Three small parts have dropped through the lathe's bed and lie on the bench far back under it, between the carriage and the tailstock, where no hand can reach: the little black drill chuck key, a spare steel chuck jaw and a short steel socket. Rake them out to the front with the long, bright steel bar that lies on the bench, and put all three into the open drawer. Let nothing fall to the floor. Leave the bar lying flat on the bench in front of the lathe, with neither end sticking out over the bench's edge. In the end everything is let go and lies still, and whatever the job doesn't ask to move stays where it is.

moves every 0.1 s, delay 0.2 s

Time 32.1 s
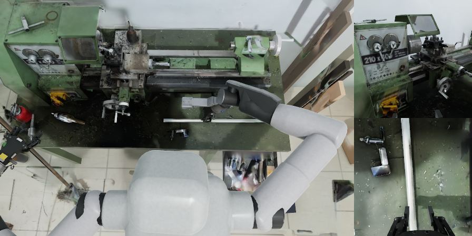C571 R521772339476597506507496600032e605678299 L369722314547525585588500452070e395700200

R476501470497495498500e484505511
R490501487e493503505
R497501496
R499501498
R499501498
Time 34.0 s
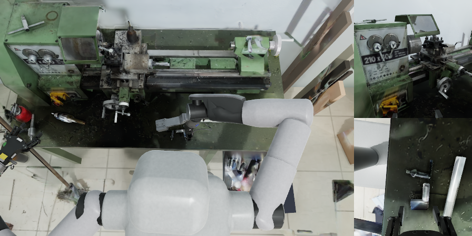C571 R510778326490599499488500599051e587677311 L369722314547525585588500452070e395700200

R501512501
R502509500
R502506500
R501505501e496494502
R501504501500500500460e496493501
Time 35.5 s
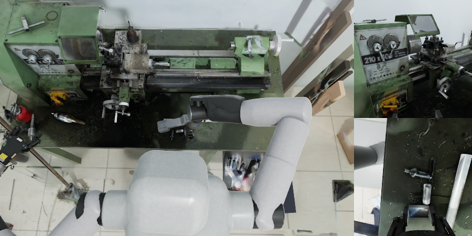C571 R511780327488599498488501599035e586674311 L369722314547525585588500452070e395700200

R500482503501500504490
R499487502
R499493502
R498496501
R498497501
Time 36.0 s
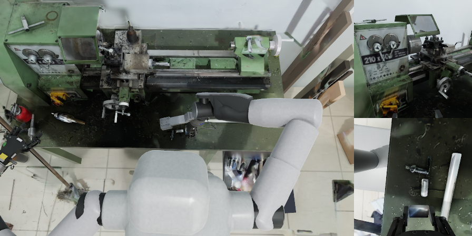C571 R511775327483599498488500599035e590672309 L369722314547525585588500452070e395700200

R498497501
R499498501
R499498501
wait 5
R500500501500500501490e502501499
R501499502500499504490e509503495
R503499504501498508490e520507489
R508498504502497511490e530511482
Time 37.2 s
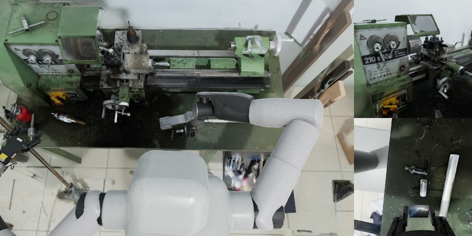C571 R511773328481598499487499599035e594672306 L369722314547525585588500452070e395700200

R513498502502496512490e537514475
R519497500503495513490e541515467
R526497497504494513490e544516459
R535498492505492512490e544515450
R543500486506491509490e542513443
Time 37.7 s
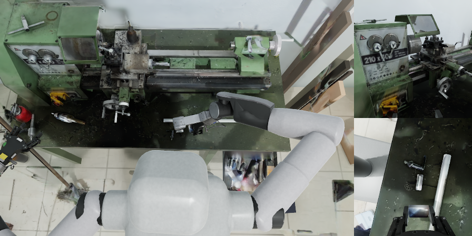C571 R517771329460592502477488597035e609677293 L369722314547525585588500452070e395700200

R551502479507490506490e537510437
R555504472507489502490e531506433
R560508466506489498490e524503432
R560509461505488495490e516499433
R561510458503489493490e510496436
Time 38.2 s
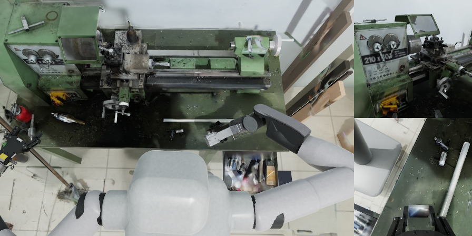C571 R542772318453588504458473586035e625681264 L369722314547525585588500452070e395700200

R557510458502490491490e504493442
R553510459500491490490e500492450
R543507464500492492490e497493459
R532504474500495494490e497494469
R520503482499497496490e497496482
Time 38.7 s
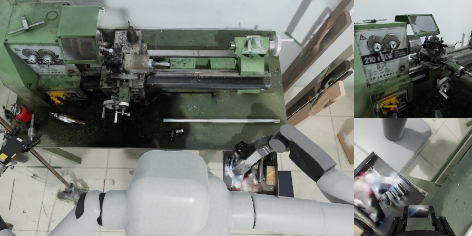C571 R569776299466594500437477574035e628679239 L369722314547525585588500452070e395700200

R508501492e499498493
R502500497
R500501498
R500501498
R500501498
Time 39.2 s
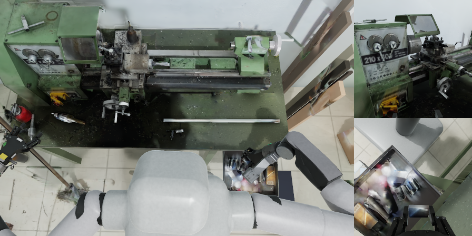C571 R574776295469595499435480573035e627678234 L369722314547525585588500452070e395700200

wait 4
R503513498498501499490e501501508
R512546491495500496490e503504526
R525583475492497492490e504510546
R534601454490493489490e501517556
R535593442490489489490e497521551
R526561452492490493490e495517536
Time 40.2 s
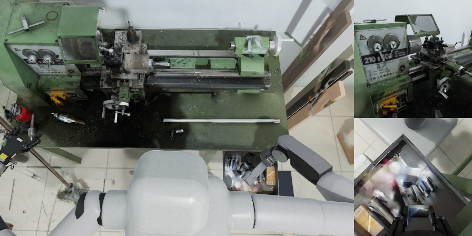C571 R583804288479598492430491571035e628681244 L369722314547525585588500452070e395700200

R513524480497495497490e497507517
R503505499
R500501503
R500500502
hold
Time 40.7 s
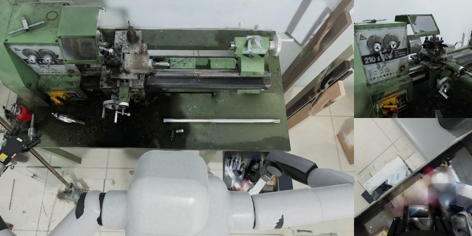C571 R589819276486598484424500565035e627685256 L369722314547525585588500452070e395700200

hold
hold
hold
R500500500500500500514
R500500500500500500513
R500500500500500500512
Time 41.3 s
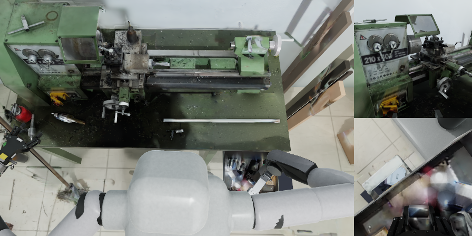C571 R589819276486598485424500565036e627685256 L369722314547525585588500452070e395700200

hold
hold
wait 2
R500494500
R500488500
R499488501
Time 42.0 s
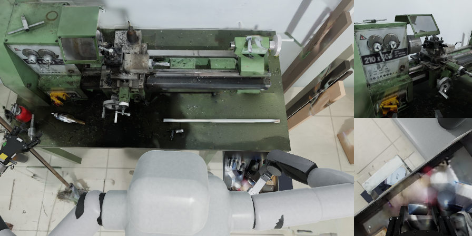C571 R590818276486598484424500565047e628685255 L369722314547525585588500452070e395700200

R499494503
R500498502
R500499502
R500499502
hold
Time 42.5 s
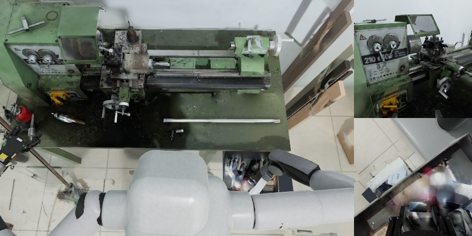C571 R589815276486598484424500565047e628684253 L369722314547525585588500452070e395700200

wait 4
R488493509500500501500e500500503
R458475528502500505500e499501507
R422450547505499511500e498501512
R402428546506495514500e498500516
R405419530504491514500e497499517
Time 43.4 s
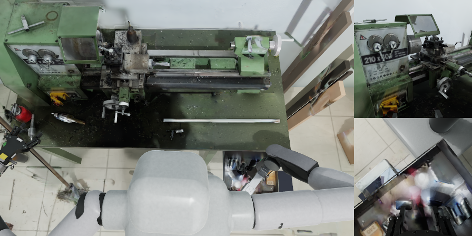C571 R574805285480597486425494566047e628684255 L369722314547525585588500452070e395700200

R423426511503489511500e497499515
R453450501502492506500e498499510
R480478499501496503500e499499504
R495495501
hold
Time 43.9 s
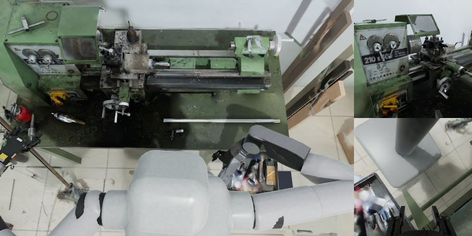C571 R543777291467593486420480557047e627683260 L369722314547525585588500452070e395700200

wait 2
R497500502500501500500e499501503
R489500509499505502500e497501511
R478498518498510503500e494502523
R470497528497514503500e489503534
R463496535496517503500e484503542
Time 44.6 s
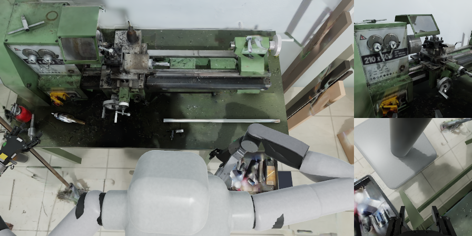C571 R539776295463592487426479563047e625684266 L369722314547525585588500452070e395700200

R460496541496519502500e478501548
R458497544496520500500e472499551
R460498543495521496500e466496552
R463499539495521493500e461494551
R466499535496519491500e458491546
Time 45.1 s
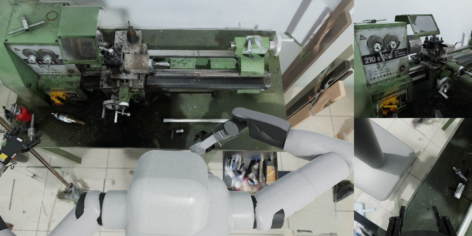C571 R519774315458591494455485588047e614683287 L369722314547525585588500452070e395700200

R471500528497517490500e456490541
R477500521498514488500e457489534
R483500514498512488500e459489528
R486498509498509489500e465490521
R492499505499506491500e472492515
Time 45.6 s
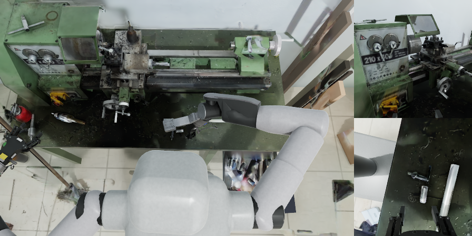C571 R507774328474597498484498599047e596680305 L369722314547525585588500452070e395700200

R494499503500503495500e483495508
R498500501e493498503
hold
hold
hold
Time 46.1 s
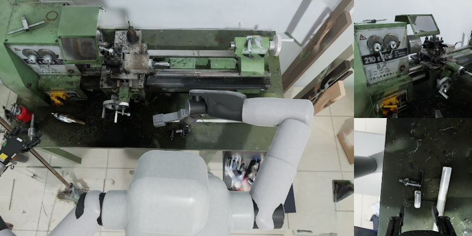C571 R504774329482598498489500599047e587677311 L369722314547525585588500452070e395700200

hold
R499506500500501498481
R497512500500501496481
R495515498500500495487
R495516497500500495500
R496511497500500497500e484497506
